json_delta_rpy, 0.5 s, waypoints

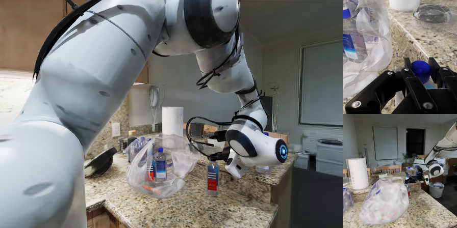R 675 33 178, 47 82 -33, 87 -50 0, 31. Camera -67 -265 435, 81 59 -7, 59 -81 -1

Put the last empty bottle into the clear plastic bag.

{"arm": {"position": {"x": -46.1, "y": -11.6, "z": 49.2}, "rotation": {"roll": -0.3, "pitch": 0.1, "yaw": 0.8}, "grip": 0.00}}
